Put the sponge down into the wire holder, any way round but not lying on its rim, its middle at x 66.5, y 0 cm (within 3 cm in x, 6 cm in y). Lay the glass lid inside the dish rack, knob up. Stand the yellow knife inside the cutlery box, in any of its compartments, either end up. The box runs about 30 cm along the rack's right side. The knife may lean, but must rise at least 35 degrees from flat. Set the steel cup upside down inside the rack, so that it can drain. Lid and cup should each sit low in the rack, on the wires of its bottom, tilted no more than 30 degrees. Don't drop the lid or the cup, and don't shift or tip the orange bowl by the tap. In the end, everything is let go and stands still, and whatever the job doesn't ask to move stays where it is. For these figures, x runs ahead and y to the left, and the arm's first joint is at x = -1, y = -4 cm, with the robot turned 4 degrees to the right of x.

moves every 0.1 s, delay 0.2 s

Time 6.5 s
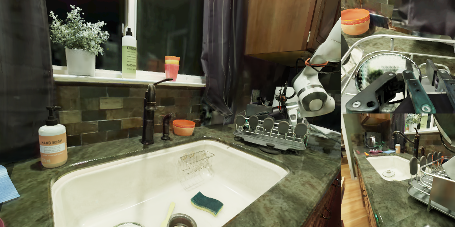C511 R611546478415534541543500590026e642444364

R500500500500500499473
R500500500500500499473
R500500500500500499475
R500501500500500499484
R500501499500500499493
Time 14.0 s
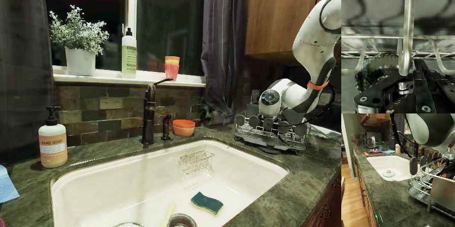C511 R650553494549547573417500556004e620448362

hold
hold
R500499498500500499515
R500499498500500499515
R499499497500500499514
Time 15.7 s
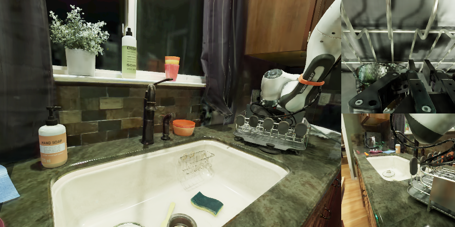C511 R646552491535577553417499556019e633442360

R484452458480498511500
R476446457483497509500
R468446457484497509500
R449463456486495507500
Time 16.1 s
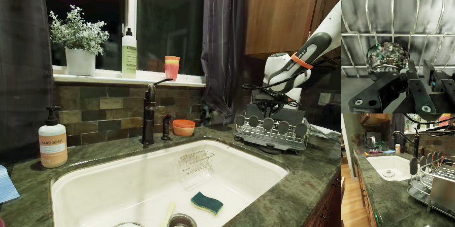C511 R641541483523590537417499556019e639435353

R435478456488493506500
R425494456489491504500
R420502455490491504500
R419506454490491504500
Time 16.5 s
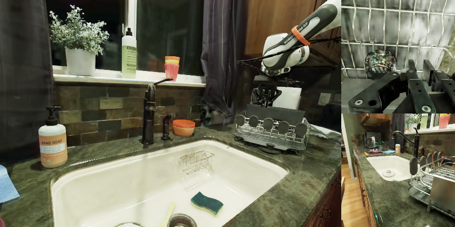C511 R626527473516595528414499551019e639430343

R421506454491491503500
R424508451491492503500
R426510450492493503500
R430516446493493502500
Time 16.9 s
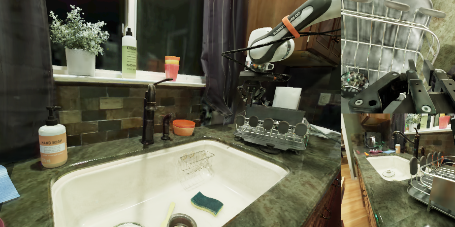C511 R600526463510597524408500540019e635429341

R433522443493493502500
R439530438494494501500
R443536436495494501500
R448542435496494501500
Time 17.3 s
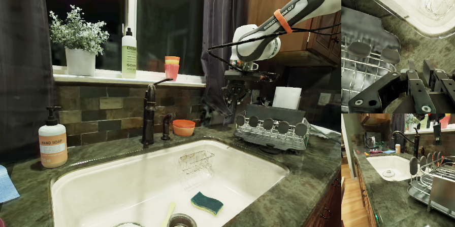C511 R576530450506598520404500529019e631429339

R451546436498494501500
R454548437499494501500
R455550438499494500500
R455551439499494500500
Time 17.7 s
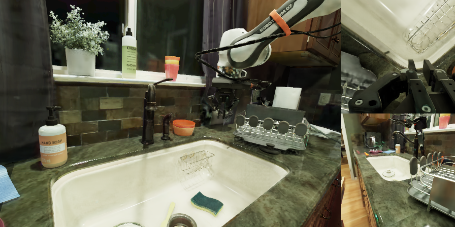C511 R558540432504598518402500520019e627429337

R454552441499494500500
R452552442499494501500
R452551442499494501500
R451551442499494502500
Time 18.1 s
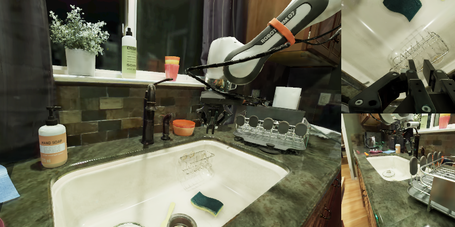C511 R543553414502598518401500511019e622430337

R450550442499494502500
R449550443499495502500
R448549443499495503500
R446548445500496504500
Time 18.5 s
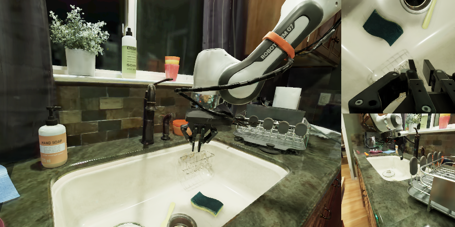C511 R527565396498598518400498502019e613434339

R444547447500496504500
R443547449500496505500
R442547450500496506500
R442547451501496506500
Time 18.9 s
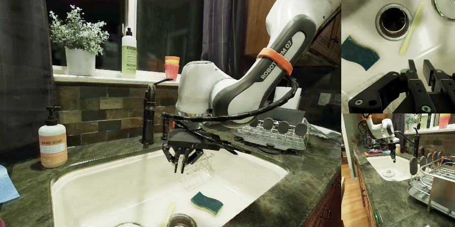C511 R510576377492598518400493494019e603440339

R442547452501496506500
R449542459501497505500
R456538466501498504500
R471528482
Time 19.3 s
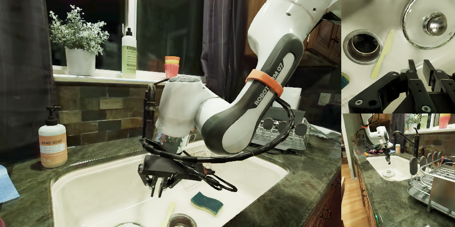C511 R493587360484597517402486487019e592449337

R484520495
R493514503
R498510506
R500510504
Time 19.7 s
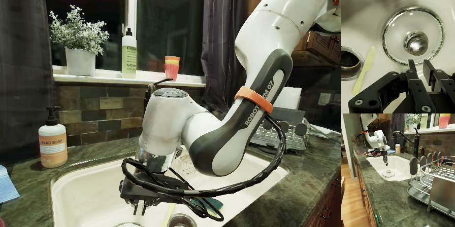C511 R484592352481597516403483485019e584455335

R501509501
R500507498
R500504498
hold
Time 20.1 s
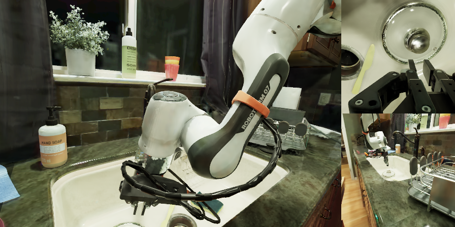C511 R484594354481597518402483486019e583457335

hold
R501498501
hold
hold
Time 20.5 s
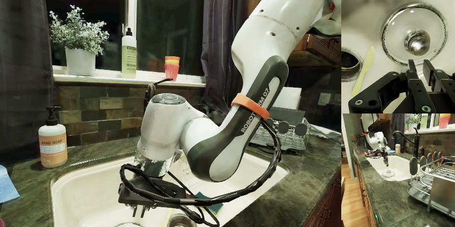C511 R484595354481597518402483486019e583457334

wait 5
R494512500499500495540
R487524500498500491540
R481537499496500487540
R476544498495500486540
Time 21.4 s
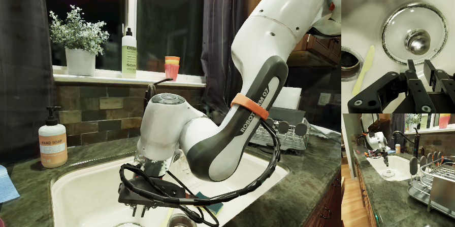C511 R484596354482597518402485486025e582459334

R477544499495500488533
R481541500496500491525
R485535501497500494517
R489529500498499495508
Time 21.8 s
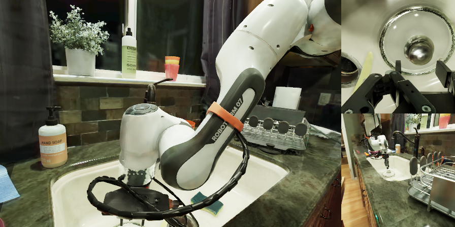C511 R480605354494599516401496488059e577468336

R492522499498499496500
R494517498498499497500
R496514497498499497500
R497514497499499497500
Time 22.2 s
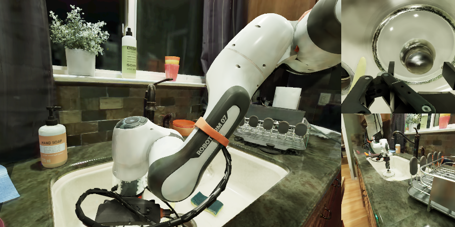C511 R477613355496599515401498488072e573477337

R498514497499499497500
R498514497499499497500
R499513498499499497500
R499511498499499497500
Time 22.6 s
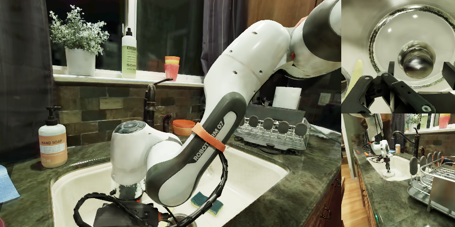C511 R476615355496599515401498488072e572480337

R499508498
R500506498
R500505498
R500504498
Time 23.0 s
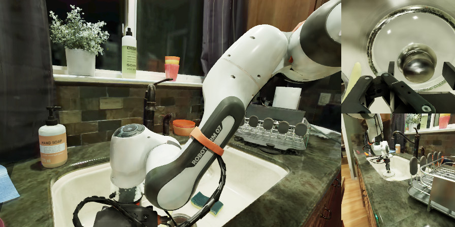C511 R476617355496599514401498488072e572482337

R500504498
R500503499
hold
hold
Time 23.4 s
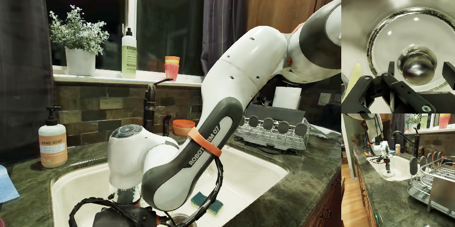C511 R476618354498599514401500487072e572483337

hold
hold
hold
hold
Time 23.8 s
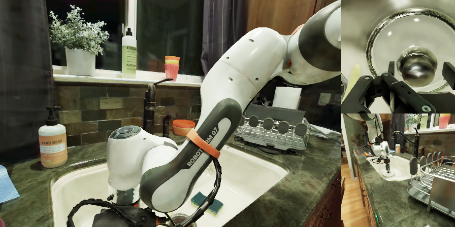C511 R476619354499599514401500487072e571483337

hold
R500499499500500500460
R500499499500500500460
R500499499500500500460
R500499500500500500460
